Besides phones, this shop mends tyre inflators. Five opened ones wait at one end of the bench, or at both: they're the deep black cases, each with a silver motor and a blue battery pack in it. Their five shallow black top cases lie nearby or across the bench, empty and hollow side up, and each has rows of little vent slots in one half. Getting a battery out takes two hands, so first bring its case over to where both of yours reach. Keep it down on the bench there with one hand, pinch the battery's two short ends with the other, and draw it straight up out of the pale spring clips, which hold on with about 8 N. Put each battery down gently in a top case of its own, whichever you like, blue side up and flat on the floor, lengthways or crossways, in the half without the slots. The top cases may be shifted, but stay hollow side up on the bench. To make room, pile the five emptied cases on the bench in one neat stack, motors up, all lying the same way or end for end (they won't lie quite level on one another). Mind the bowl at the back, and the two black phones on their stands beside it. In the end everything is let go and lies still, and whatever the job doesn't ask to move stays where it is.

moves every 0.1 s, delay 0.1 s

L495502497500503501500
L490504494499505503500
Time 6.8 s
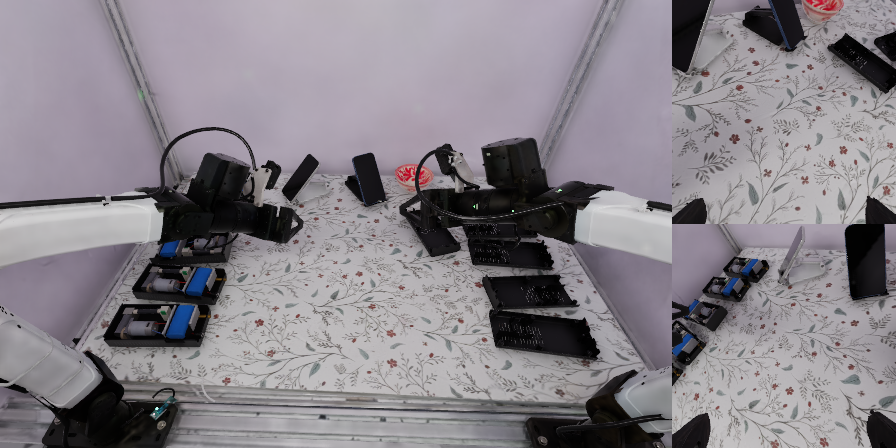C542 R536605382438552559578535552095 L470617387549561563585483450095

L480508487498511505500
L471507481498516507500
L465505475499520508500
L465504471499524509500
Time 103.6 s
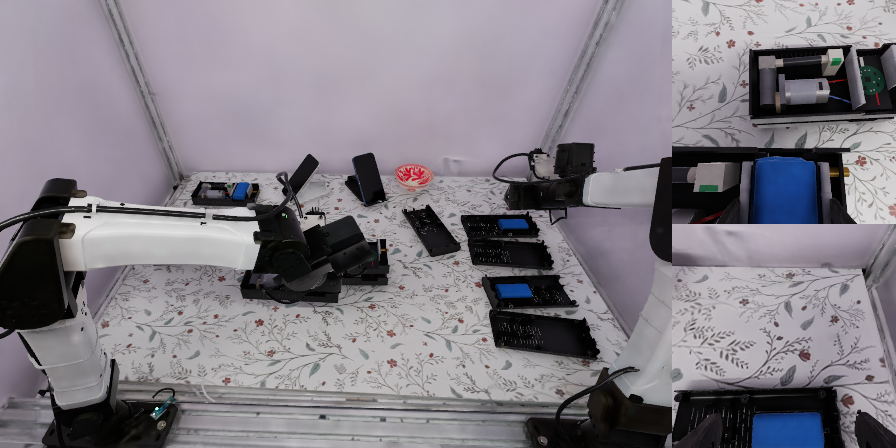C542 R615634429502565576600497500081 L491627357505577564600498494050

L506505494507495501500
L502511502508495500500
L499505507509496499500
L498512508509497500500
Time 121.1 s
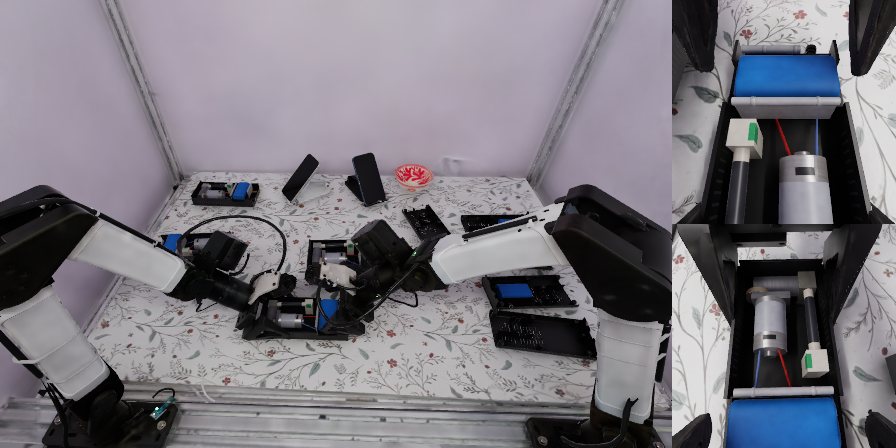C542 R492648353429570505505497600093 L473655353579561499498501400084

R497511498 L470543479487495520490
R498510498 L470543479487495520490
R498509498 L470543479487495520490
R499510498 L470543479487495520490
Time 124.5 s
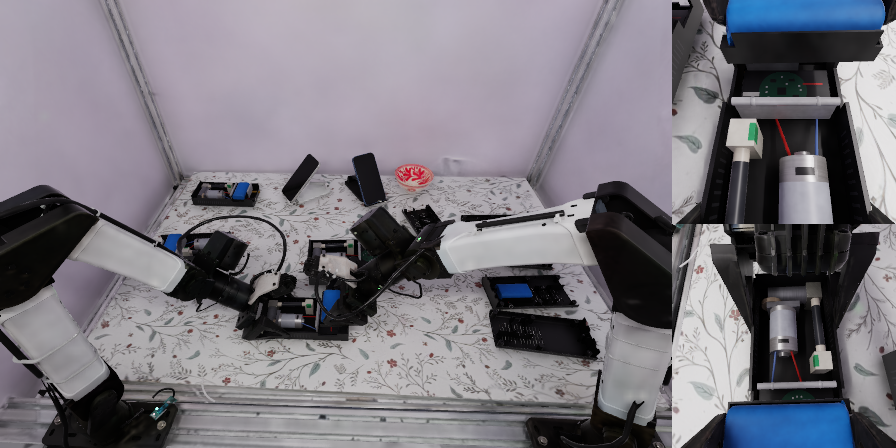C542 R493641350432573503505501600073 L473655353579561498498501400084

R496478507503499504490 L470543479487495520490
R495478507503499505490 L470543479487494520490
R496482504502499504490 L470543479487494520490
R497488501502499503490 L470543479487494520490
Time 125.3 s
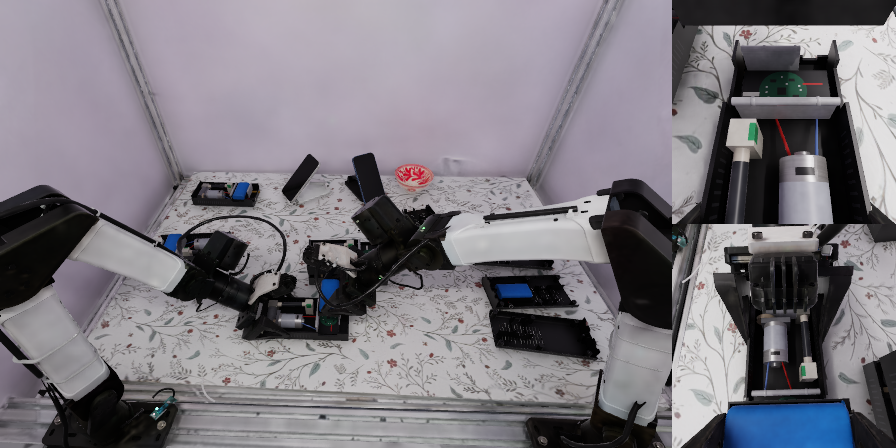C542 R492635352429570505505498600073 L473655353579561498498501400084

R500502498 L470543479487494520490
R500502499 L470543479487494520490
R500502499 L470543479487494520490
R500502500 L470543479487495520490
R500502500 L470543479487494520490
R501502500 L470543479487494520490
R501502500 L470543479487494520490
R500502500 L470543479487494520490
R500502500 L470543479487494520490
R500502500 L470543479487494520490
R500502500 L470543479487494520490
R500502500 L470543479487494520490
R507495500 L470543479487494520490
R513488500 L470543479487494520490
R527485500499504500490 L475532483490495516490
R540484501499508500490 L481521487493496512490
R544489501499510500490 L485514489494497509490
R546496503498513500490 L490504492496498506490
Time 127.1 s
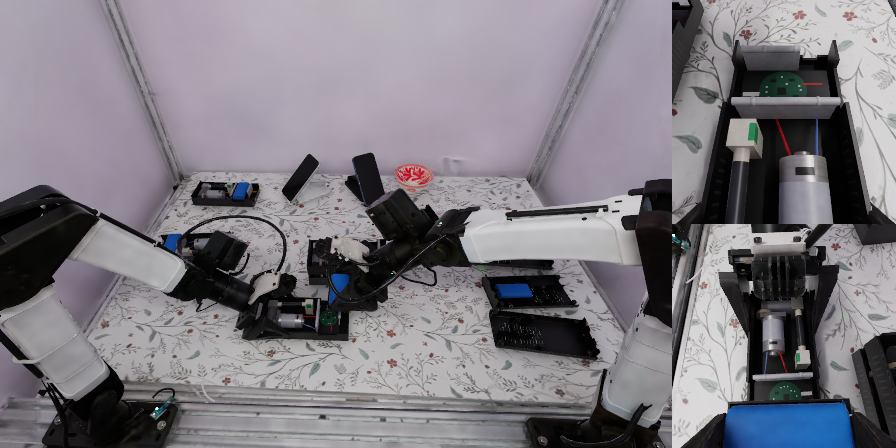C542 R500629352428569509509497600073 L473655353579561498498501400084

R546504505498516499490 L495495495498499502490
R548509508498519499490 L500485499501500499490
R549508512499521500490 L505478503502501495490
R547504514501522501490 L511469507505503491490
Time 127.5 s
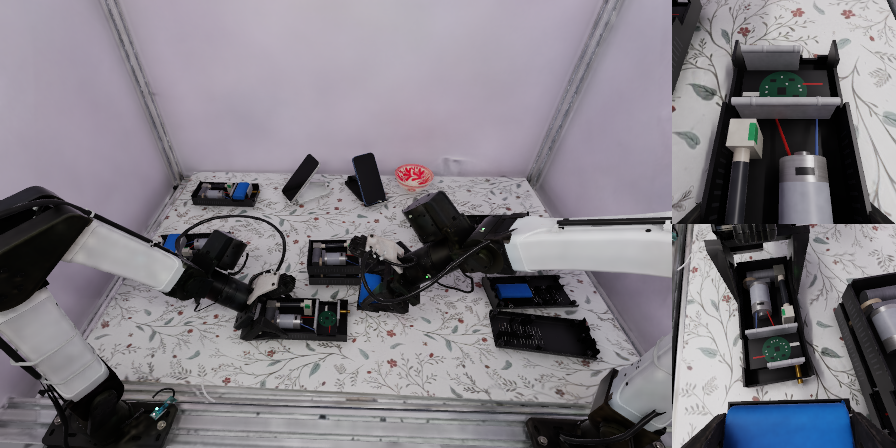C542 R515630352430570516523500597073 L472654352578562498498500400084

R547502515502522502490 L517460511507504487490
R547503515502522501490 L518448510508504487490
R548504515501522501490 L518437509508505487490
R548505515501522501490 L516428507507505487490
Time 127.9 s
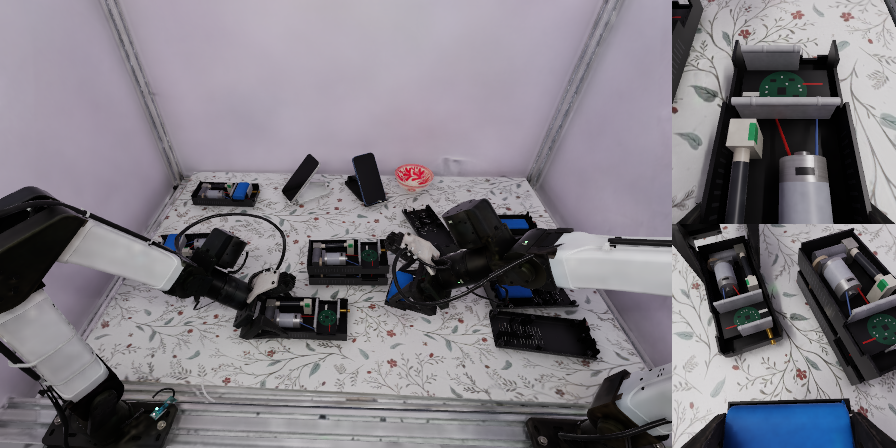C542 R529630354433568530540499592073 L473651353579561499498501400084

R549507516500522500490 L514424505506504488490
R549507516500522500490 L511426501504505490490
R548507517500522500490 L509429497502505491490
R548509517500522500490 L513431504503504491490
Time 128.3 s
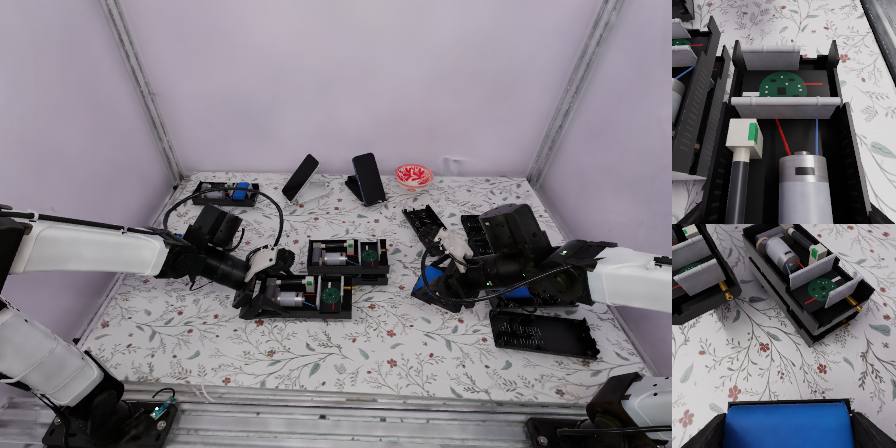C542 R542630358438566542555499583073 L474637355581559501498505400084

R549510517500522499490 L517434510504504490490
R547511518499521499490 L520437515504504489490
R547510520499521499490 L524448522504503489490
R547510521499521499490 L526461529504503490490
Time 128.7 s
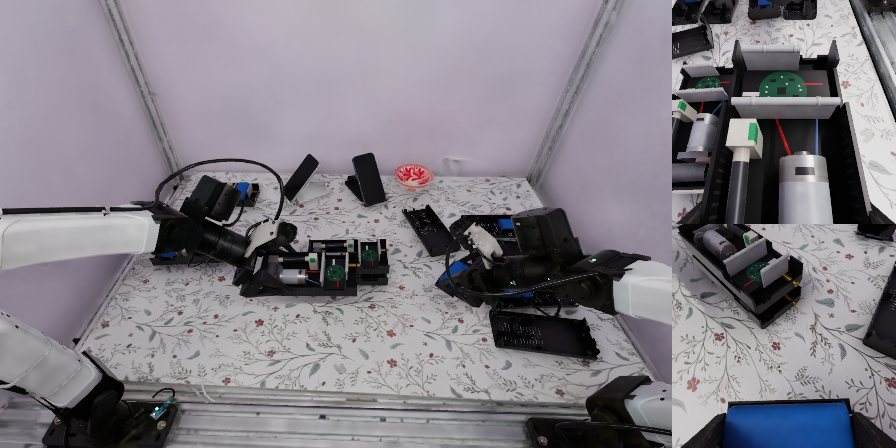C542 R557631364448565556572498569073 L478622360582557503498509400084

R546511521499521499490 L527472532503502491490
R545510523500521500490 L528475535503501491490
R544509525501521500490 L529472537505501490490
R543508527501520500490 L530468540506500489490
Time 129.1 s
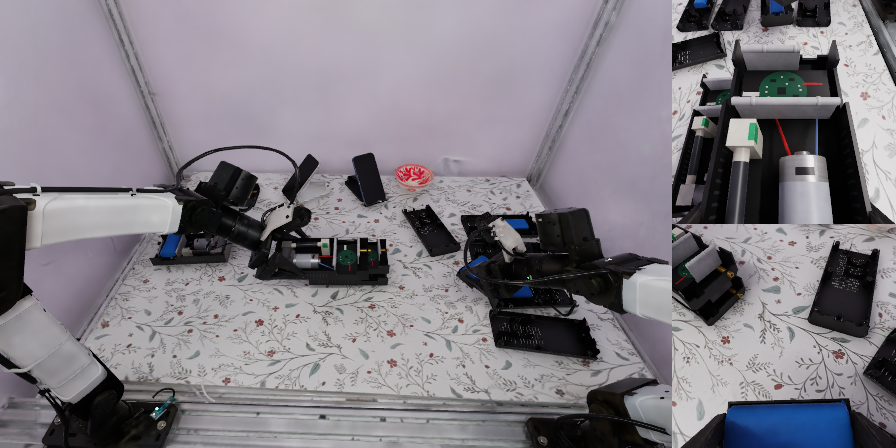C542 R570632370459564565584499554073 L484624369582558502498507400084

R543509529501520500490 L529468540507500489490
R542510531500520500490 L527469539507499489490
R542508532501521500490 L526469538508499489490
R542504534502521500490 L522471532507499490490
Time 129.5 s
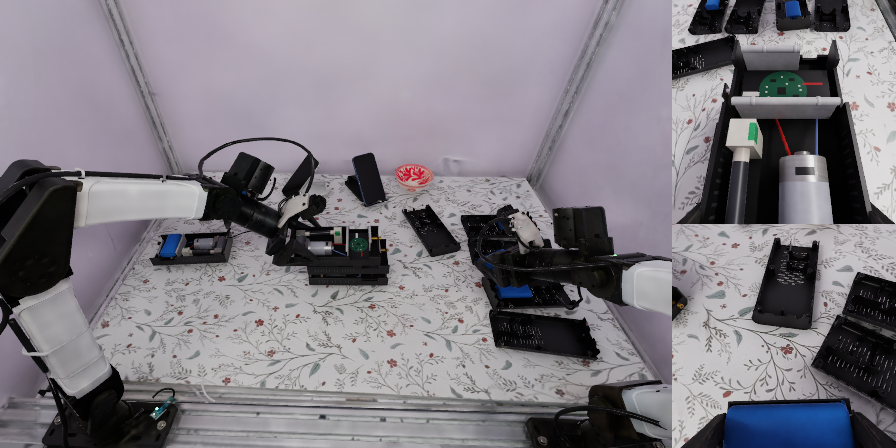C542 R582635377471565570592500539073 L489625378582557503499506400084

R543499537503522500490 L518473528507499491490
R544495541505522499490 L515474524506499492490
R544492543506522499490 L512472520506499492490
R545492543506522499490 L511471517507499492490
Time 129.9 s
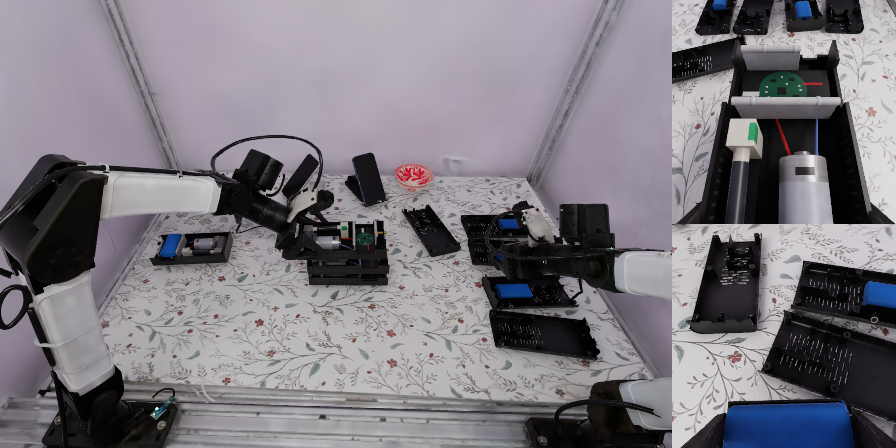C542 R593638386484566574598500522073 L492626382582557503500506400084

R545493541506522499490 L509470513507499492490
R534493531505517499490 L508470512507499492490
R531496528505516499490 L508469511506500492490
R528499525505515499490 L508469511506500491490
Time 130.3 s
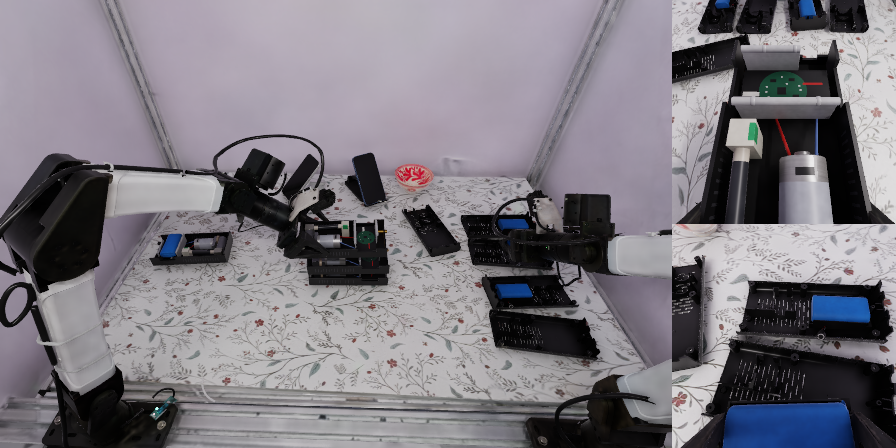C542 R602638394495564576600499507073 L492626383582557504500506400084

R529501525504515499490 L508471510506500492490
R528501523504514499490 L506476507505501493490
R525498521504512499490 L504483502503501495490
R521495519505510499490 L503488499502502496490
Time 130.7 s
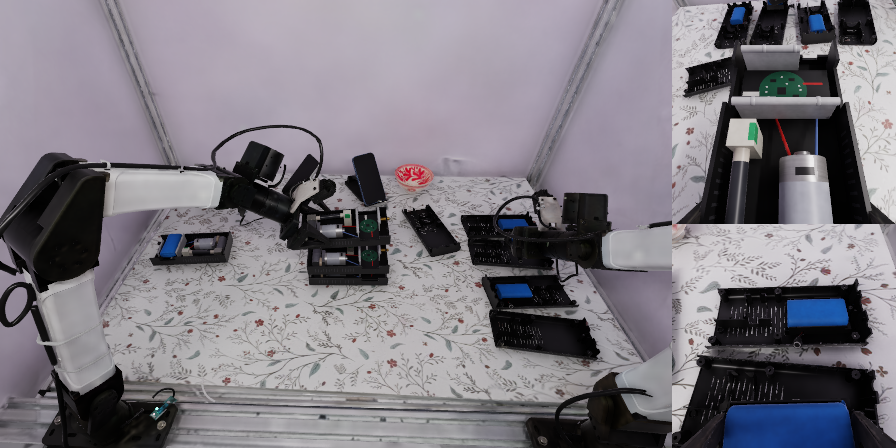C542 R607641397501564577600500500073 L494622386584554507502510401084

R517497516504509499490 L502492497501502497490
R514500513504508498490 L501494497
R513503511503507498490 L500495497
R513505511503506498490 L499497498
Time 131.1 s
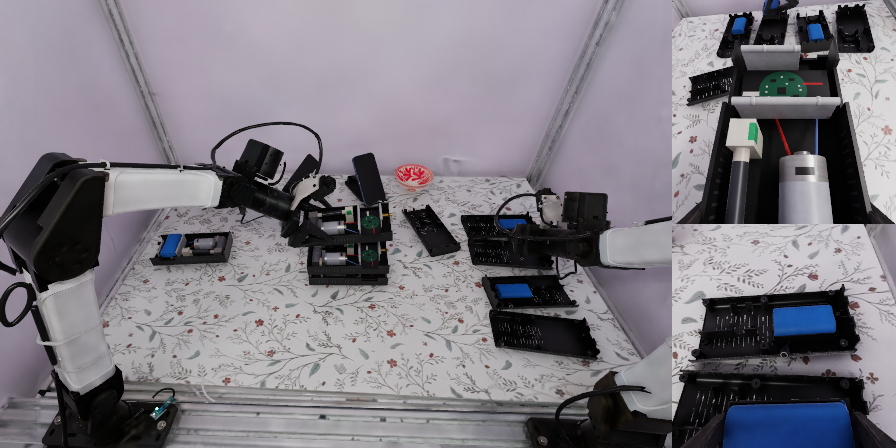C542 R609641400504563578600500496073 L495620386586551507501511401084

R512506510503506499490 L499497498
R512505508502506499490 L499498499
R511503506502506499490
R510501505502506499490
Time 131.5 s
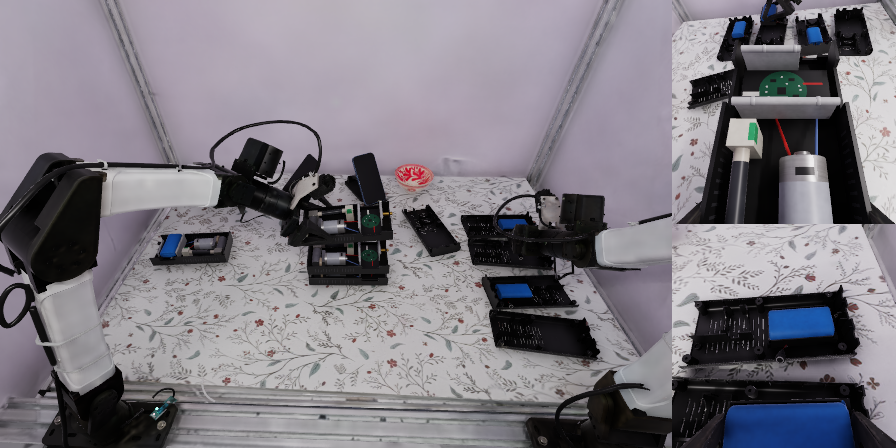C542 R610643401505562578600499495073 L495619386586550507501512401084

R510501505501505499490 L499503500
R509502504501505499490 L499503500
R509503503500505499490 L499503499
R508502503500505499490 L499503499
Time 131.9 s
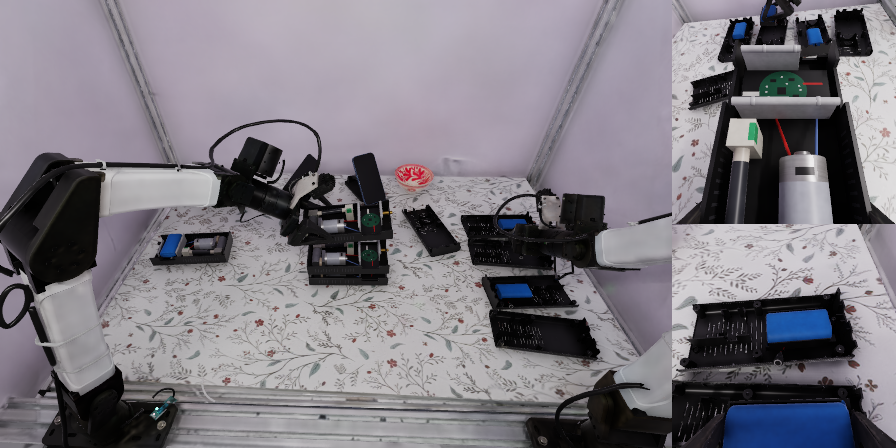C542 R611643402506562579600499493073 L495619386586550507501512401084

R506500503501504499490 L499503499
R504498503 L499503499
R502497503 L499503499
R500497502 L499503499
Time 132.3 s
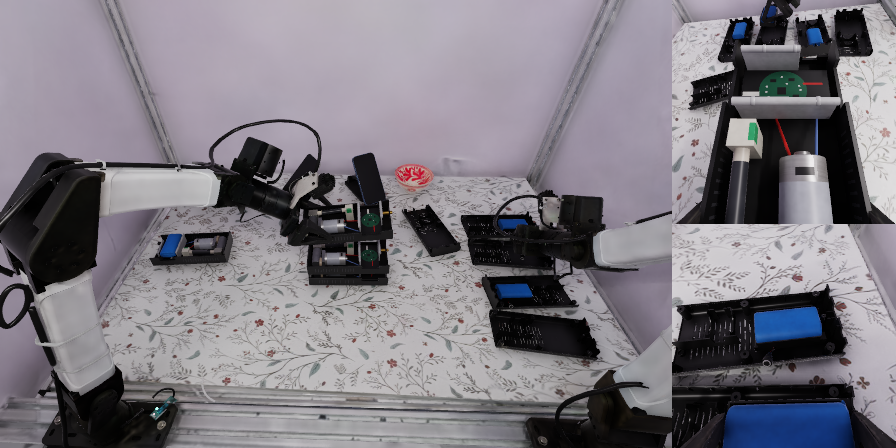C542 R612644402509562578599498489073 L495619386586550507501512401084

L500503499
L499503499
L500503499
L499503500
L499503500
L499503500
L500503499
L500502500
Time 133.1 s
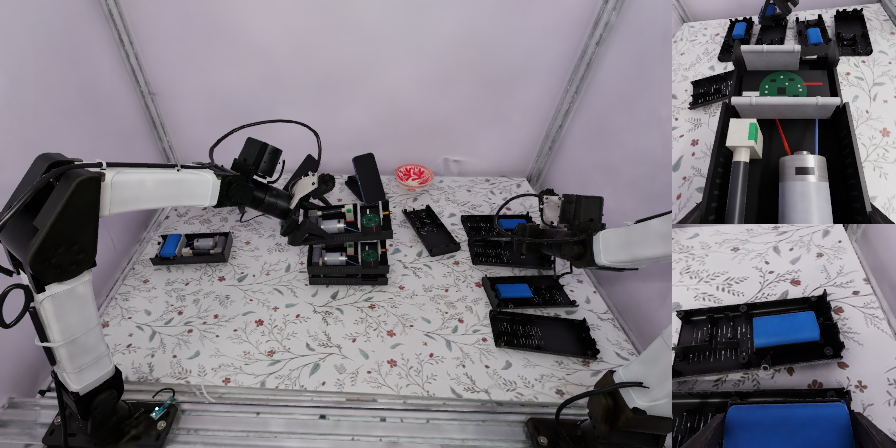C542 R613643403510561579599498489073 L495619386586550507501511401084

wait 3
R500506498498499500490 L500508501498500502490
R501511498496499500490 L500517502497500503490
R500516497495499501490 L501526503495500504490
R500519496494500501490 L501533503494500505490
R500517495494500501490 L501535503493500506490
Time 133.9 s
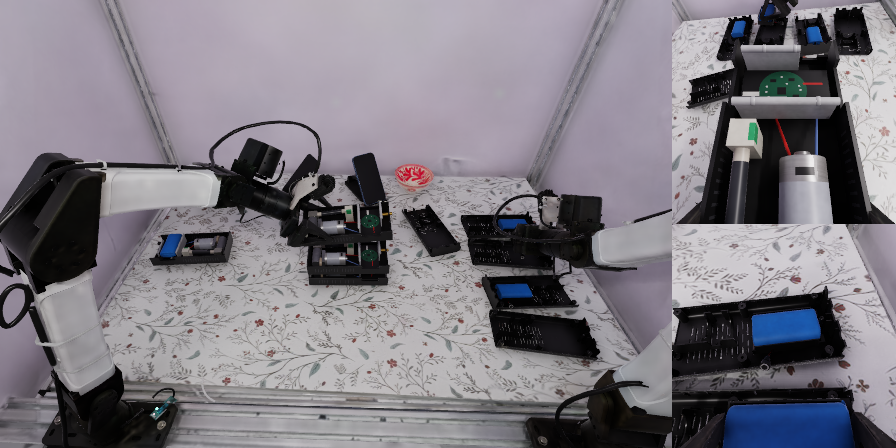C542 R613645403510562578599498489073 L495620386586551506501511401084

R500517494495500500490 L500535503493500506490
R500517494495500500490 L500531502494500505490
R500516495495500500490 L500525502495500504490
R500515495495499501490 L500524502495500504490
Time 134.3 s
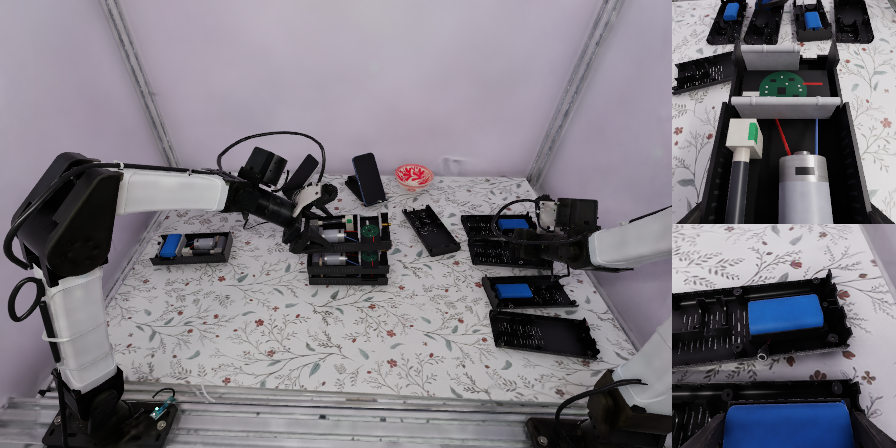C542 R613649402509565575599498489073 L495627386584554504500506400084

R500513495496499500490 L500524502495500504490
R500513495496499500490 L500525501495500504490
R500513495496500500490 L500523501496500504490
R500514495496500500490 L500522501496500504490
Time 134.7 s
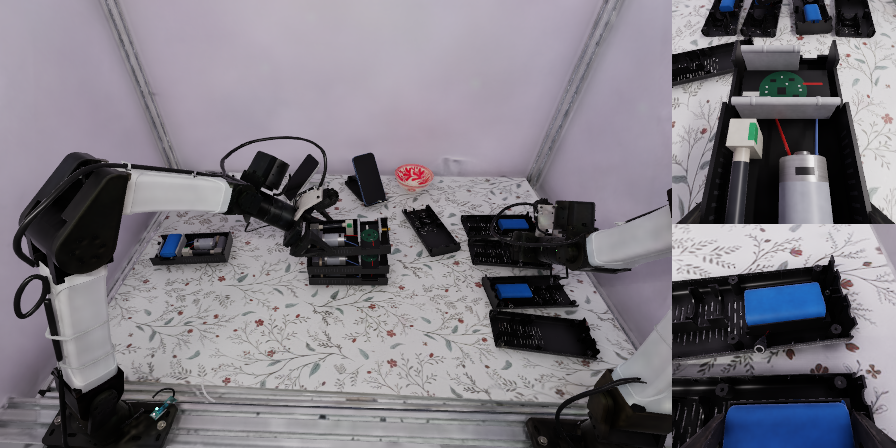C542 R613651402509567574599498489073 L495630386583555503500504400084

R499514495496499501490 L499523501496500504490
R499511495496499501490 L500521501496500504490
R499508496 L500520501496500503490
R500506497 L499517501496500503490
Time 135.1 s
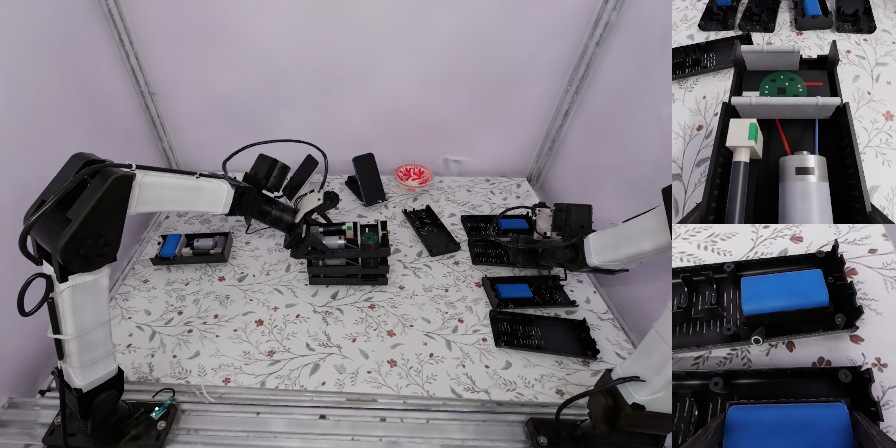C542 R613653401509568572599498489073 L495631386583556502500503400084

R500506497 L500516501497500503490
R500506497 L500515501497500503490
R500506496 L500515501497500503490
R500506496 L500513501497500503490
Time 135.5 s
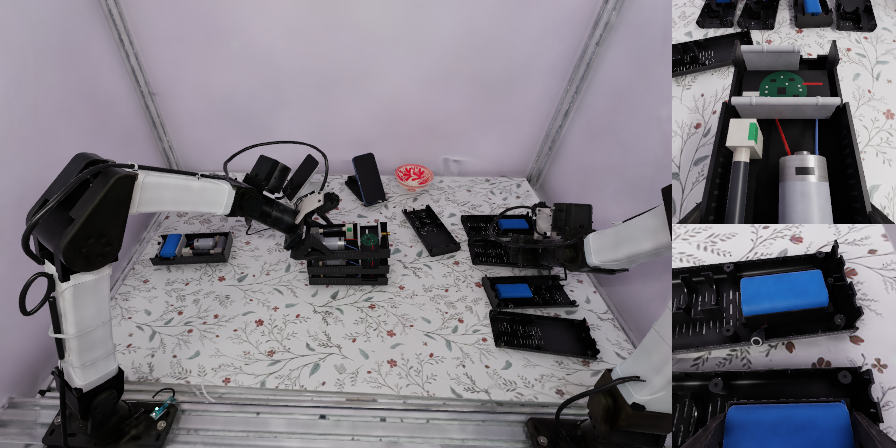C542 R613654401509569572599498489073 L495633386583556501500502400084

R499504497 L500507501
R499503497 L500502501
R498502498 L500502501
L499502501
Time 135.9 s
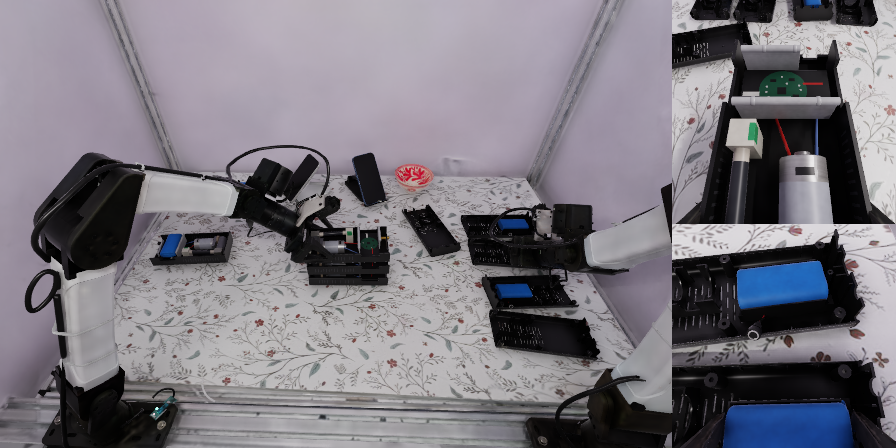C542 R613655400509570571599499489073 L495635386582557500500500400084

L499502500
L499502500
L499502500
L499502500
L499502500
L499502500
L499502500
L499502500
L499502500
L499502500
L499502500
L499502500
L499502500
L499502500
hold
R501500500500500500514 L499502500500499500514
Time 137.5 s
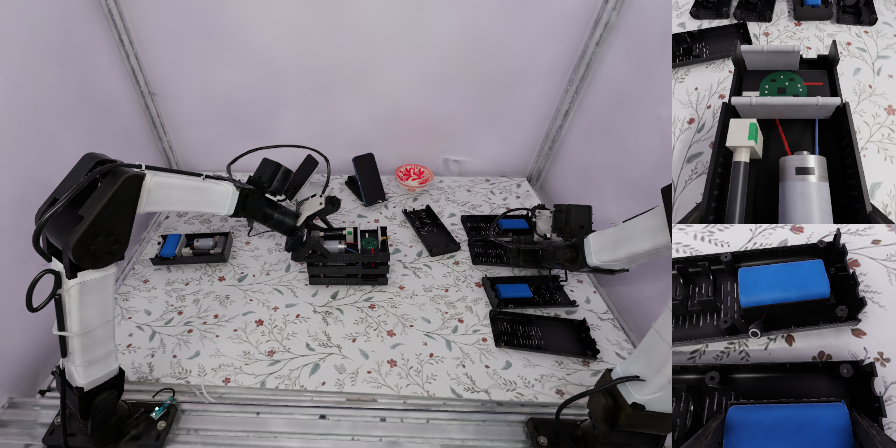C542 R613655400509570571599498489073 L495635386582557500500500400084

R501500500500500500507 L499502500500499500511
R500501500500500500506 L499502500500499500510
hold
L501500497
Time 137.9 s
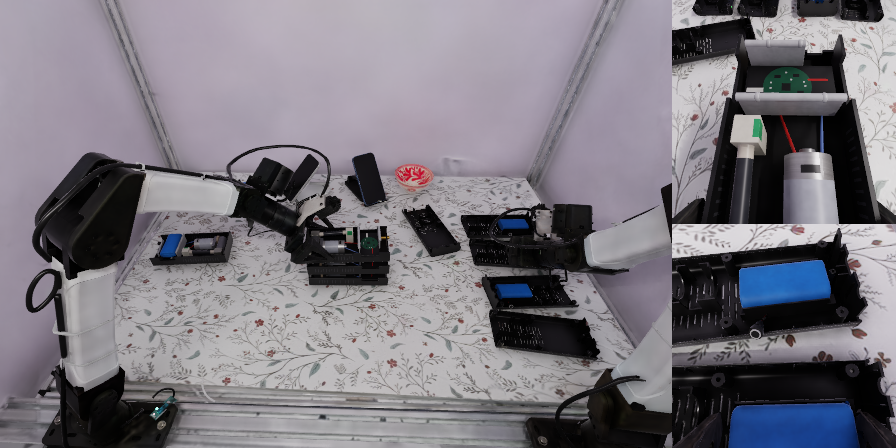C542 R613655400509570571599499489081 L494635387581559501501501400093

L501500497
L501500497
R500493501502500499500 L501492498501501498500
R501486502504500499500 L501484498503501497500
R501476504506501499500 L501474499505501496500
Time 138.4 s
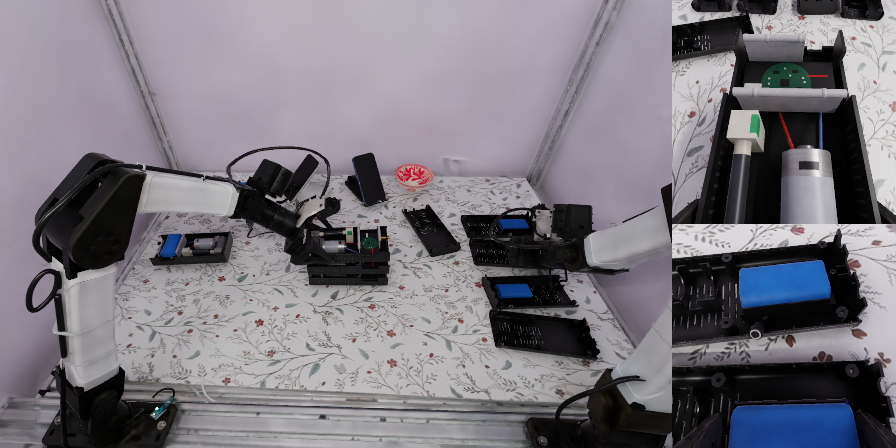C542 R613654401509570571599499489081 L494636387581559501501500400093

R502467505509501499500 L502466499507501494500
R501456505507500499500 L501460499508501494500
R501451502505501499500 L501457499508501494500
R500462500 L501465498506501495500
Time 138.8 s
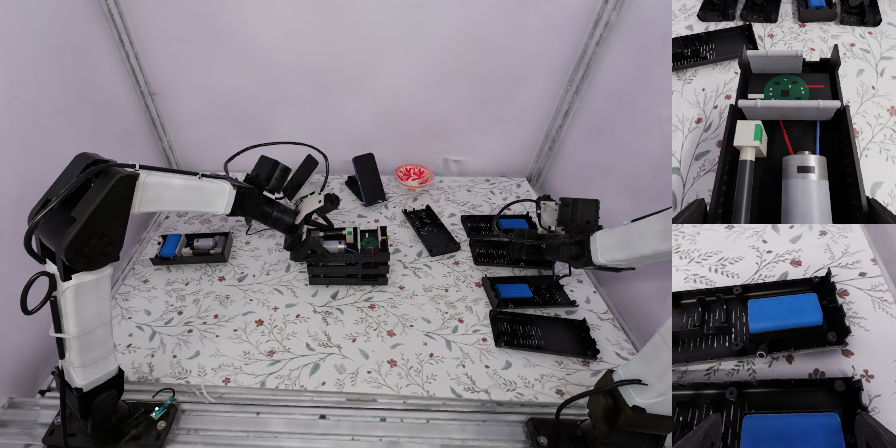C542 R613646402509565576599498489081 L494632387582557503501503400093

R500467501 L496466500504500496500
R501475499 L492464501503498498500
R501485498497500501500 L477466505502493499500
R501487498 L464467509502488499500
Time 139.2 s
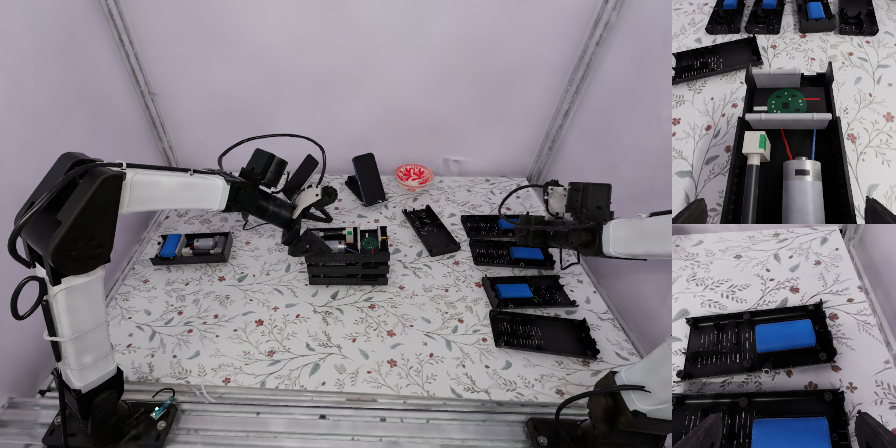C542 R613637402509563577599498489081 L493626387583556505503505400093

R501490499 L460472511502486500500
R500492500 L455485510500483501500
R500491501 L456495510499483502500
R500490502 L455501510499483503500
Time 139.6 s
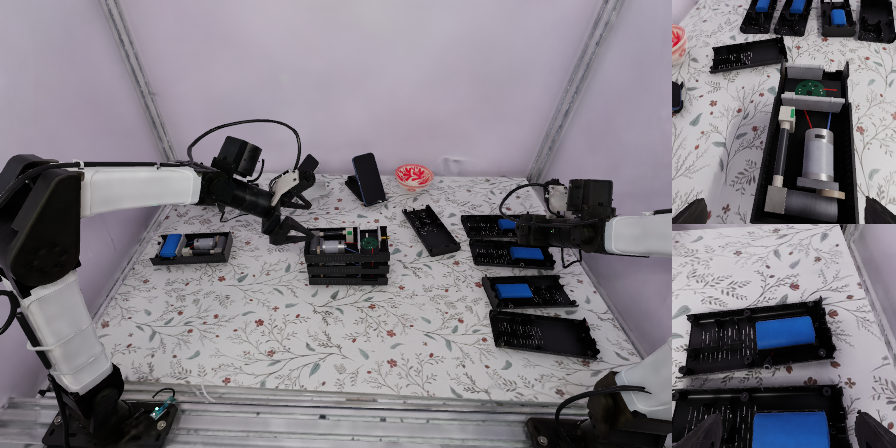C542 R613637401509565576599498489081 L480622390581556517517504402093

R500490502 L454498514501482503500
R500492502 L454494516502482502500
R500496501 L454492516503482502500
L454493518503481501500
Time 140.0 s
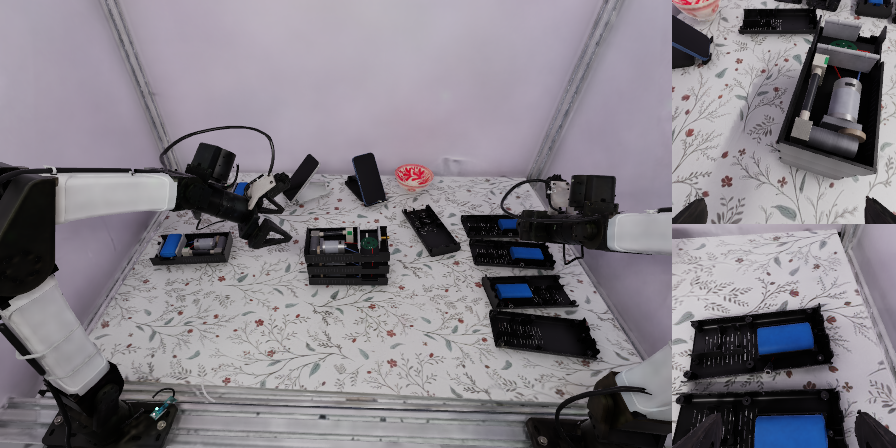C542 R613634402509564577599498489081 L467624392575560527532502405093

L454494519503481502500
L458495519503482502500
L460495522502482502500
L460495526502481502500
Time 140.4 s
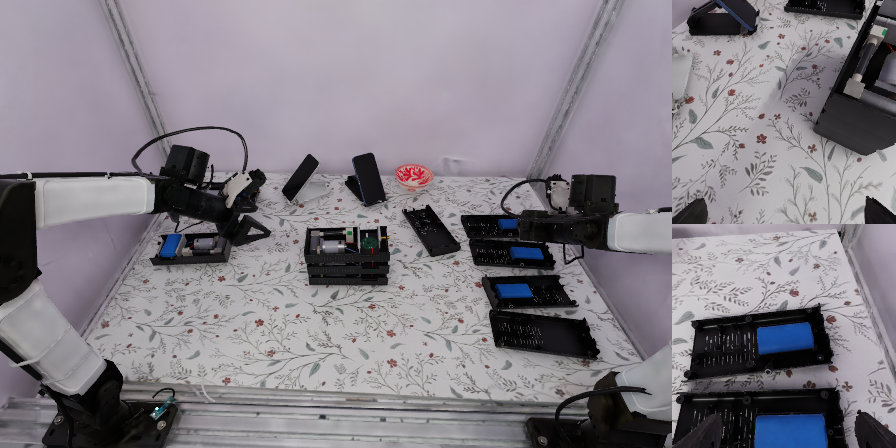C542 R613634402509564576599498489081 L454626397568562539549501413093

L465495524502482501500
L466496529502481502500
L467497533501480502500
L471498531501482502500
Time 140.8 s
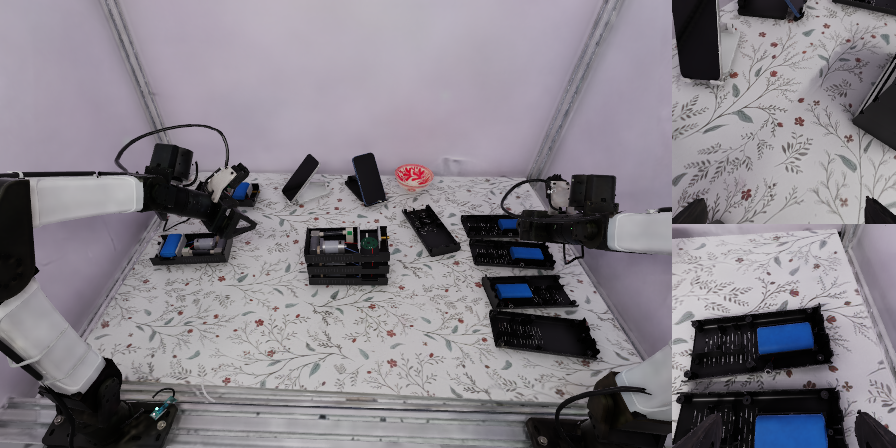C542 R613634402509564576599498489081 L443626403559564549563501422093

L472499539501481502500
L474495546502480502500
L478490547503482501500
L480489551504481501500
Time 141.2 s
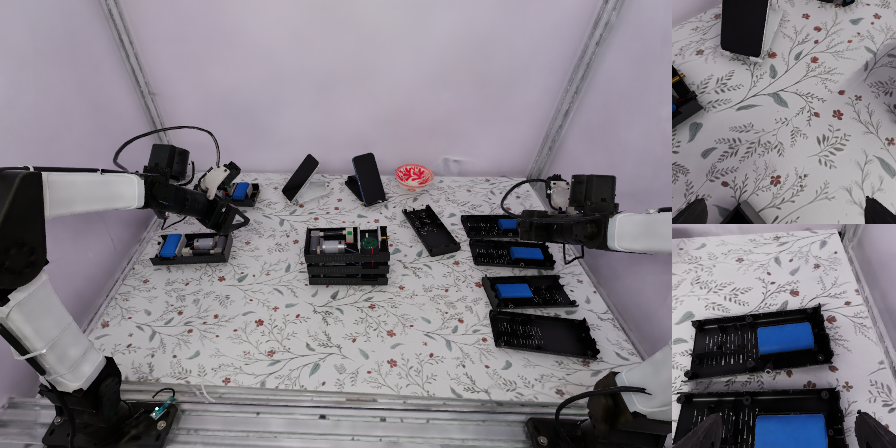C542 R613634402509564576599498490081 L435630412548568556576500436093

L481490553503480501500
L483490553503480501500
L484491555503480501500
L485491555502479501500
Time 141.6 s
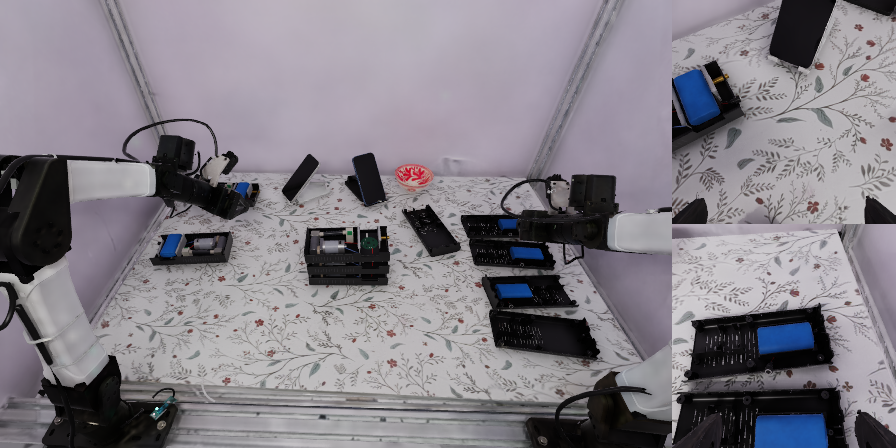C542 R613634402509564576599499490081 L431632424537569562586499449093

L486491555502480501500
L487492554501479501469
L487495551499479501469
L488497545498481501479
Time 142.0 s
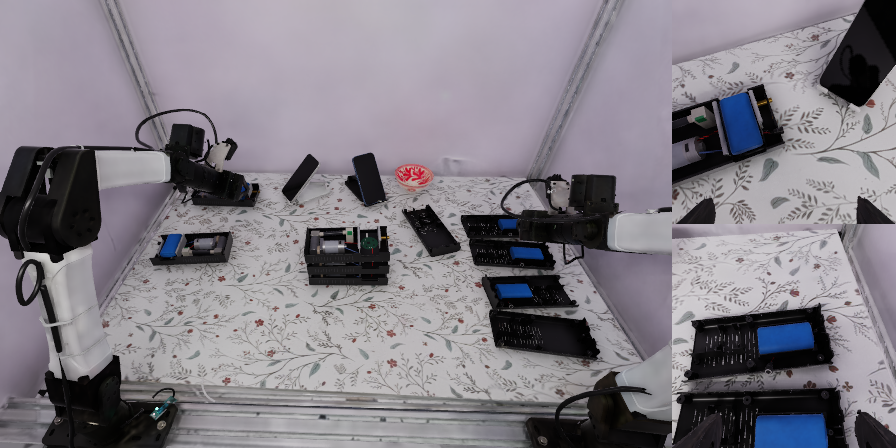C542 R613634402509564576599499490081 L428632441525569568594500466064

L488498544498481501500
L490500540498482501500
L492499531498485501500
L494503525498487501500
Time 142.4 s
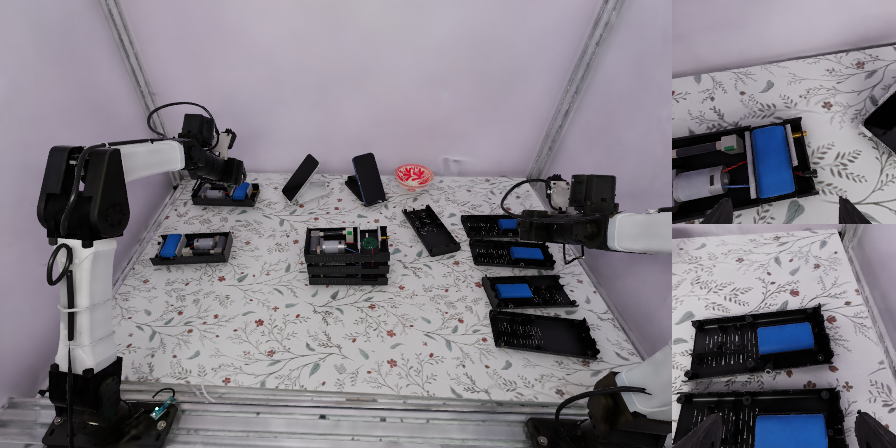C542 R613634402509564576599499490081 L425633454515570570598499481064

L496506519498489501500
L497505519499490501500
L498505517500492501500
L499503514500493501500
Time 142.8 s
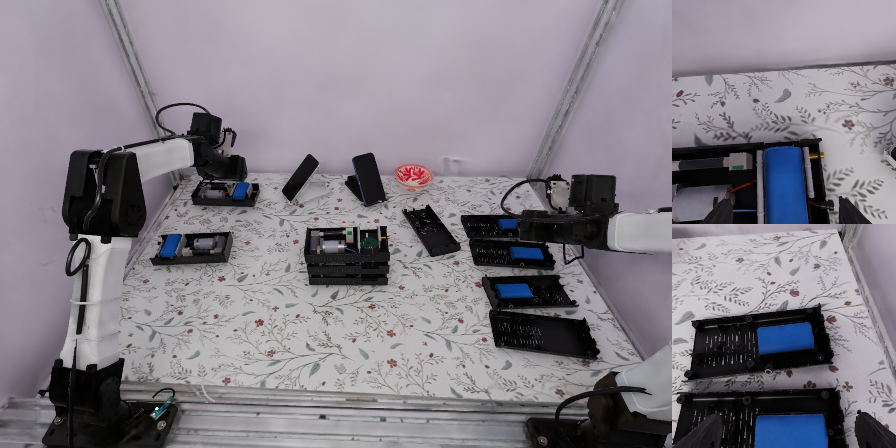C542 R613634402509564576599499490081 L424637459509572569599498490064

L499501510501495502500
L500499509501496502500
L501499507502497502500
L502500507502498502500
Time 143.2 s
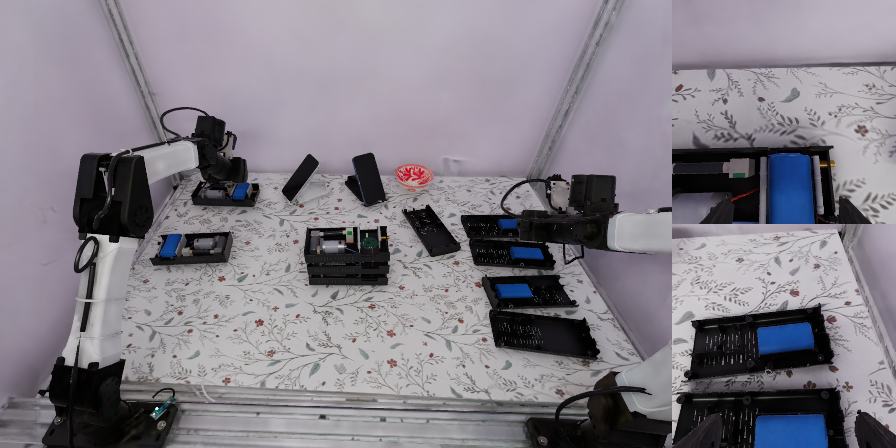C542 R613634402509564576599499490081 L423640461506573568600498493064

L502501507502498502500
L502498507503499502500
L502496507503499501500
L502492507504499501500
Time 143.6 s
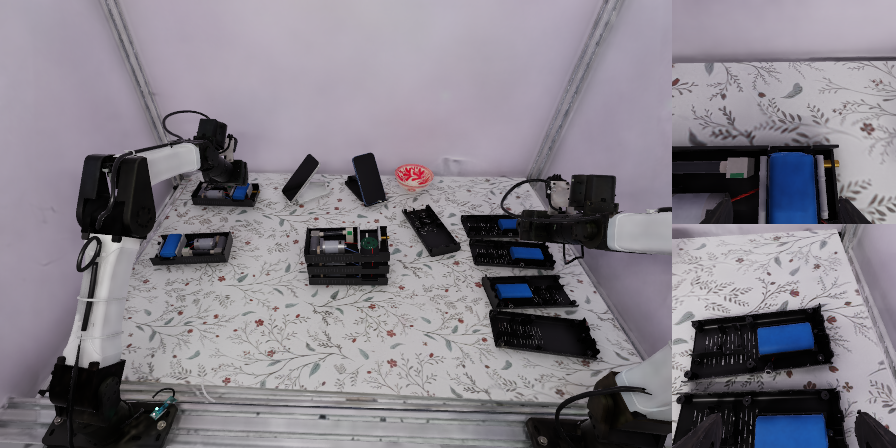C542 R613634402509564576599499490081 L423642461506574567600498494064

L502491507504499501500
L502491507504499501500
L502491507504499501500
L502492507504499501500
L502492506503499501500
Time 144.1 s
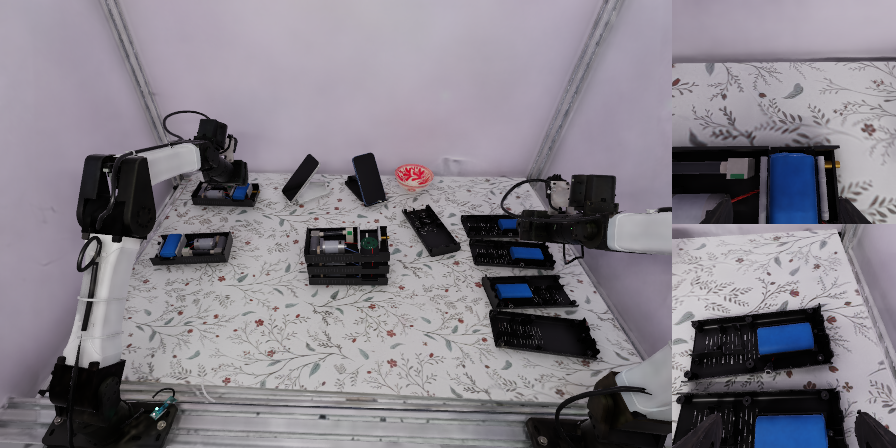C542 R613634402509564576599499490081 L423642461505573568600499494064

L502494505
L500496503
hold
L499502500
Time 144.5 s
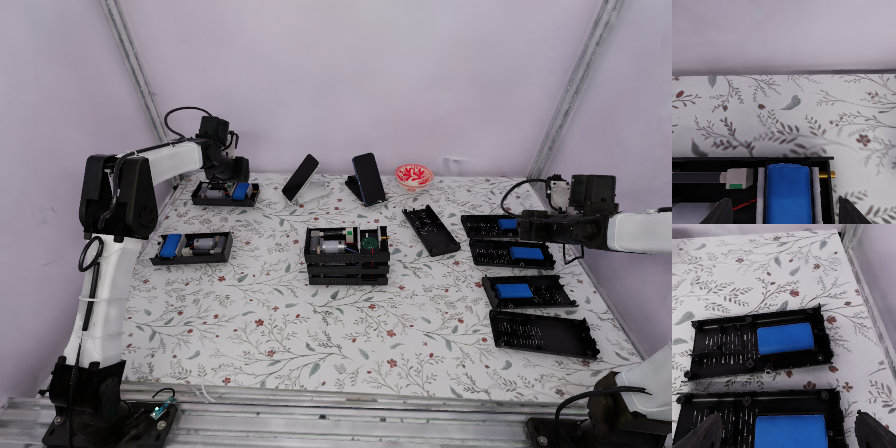C542 R613634402509564576599499490081 L424640463504572570600499495064

L499502499
hold
hold
hold
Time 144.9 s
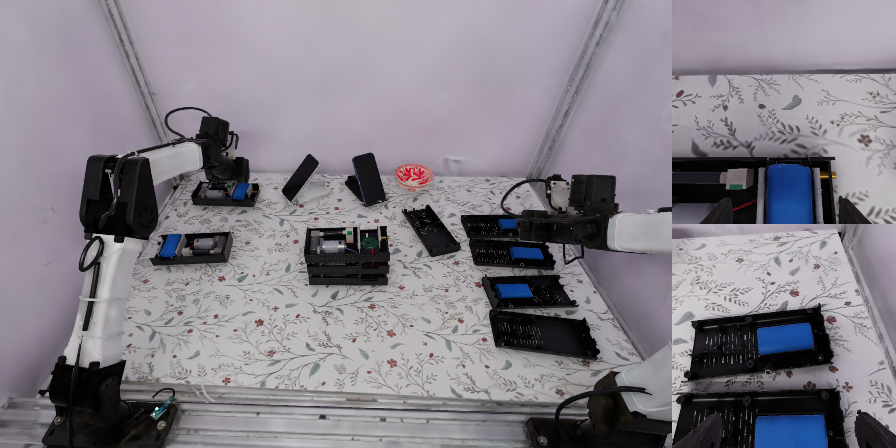C542 R613634402509564576599499490081 L424640463504572570600499495064

hold
L501505498
L503509498498500500500
L503516497497500501500
L503521497496500501500
L503520497496500501500
L503518497497500501500
L502514497
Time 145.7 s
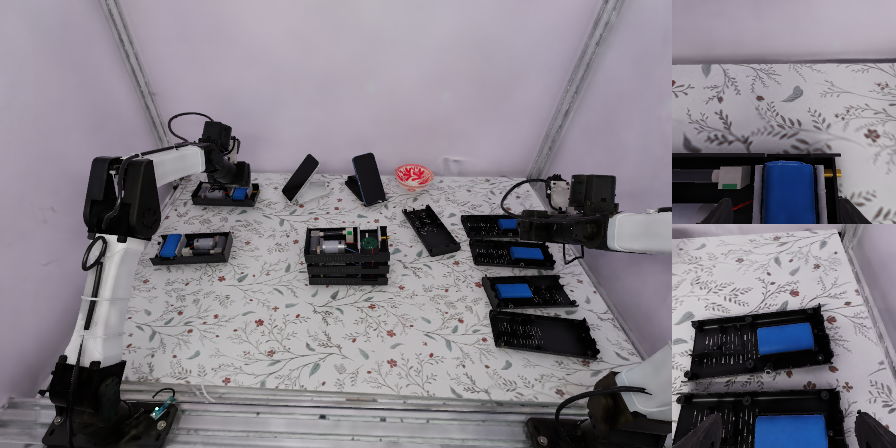C542 R613634402509564576599499490081 L424645462503574567600500495064

L502512497498500500500
L502514497
L502517497
L502519498499501500500
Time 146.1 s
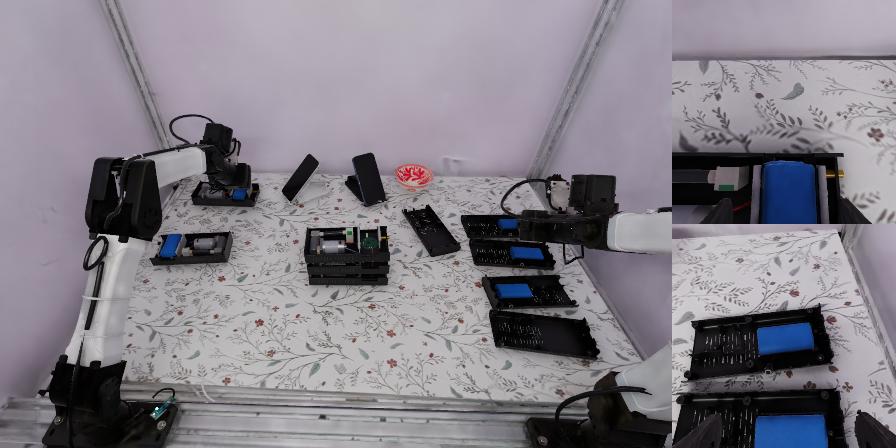C542 R613634402509564576599499490081 L424646462503574567600500496064

L502519498
L502516497
L502514496
L502513495
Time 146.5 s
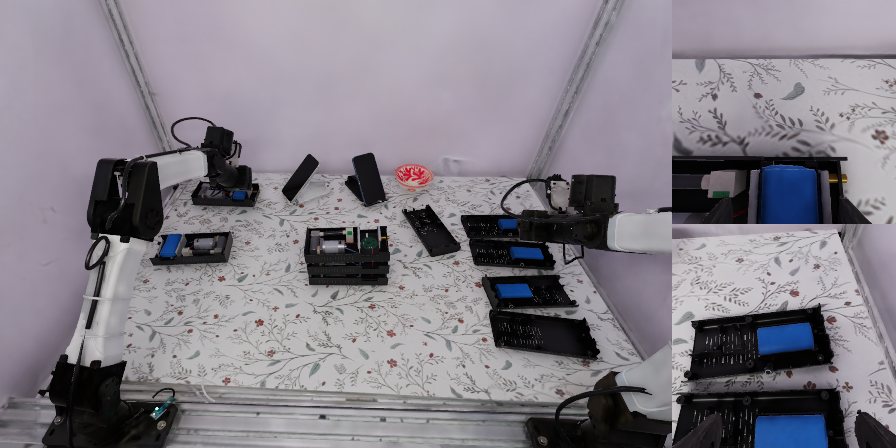C542 R613634402509564576599499490081 L424648463503573568600499496064

L502512495
L502513494
L502510495
L502506497
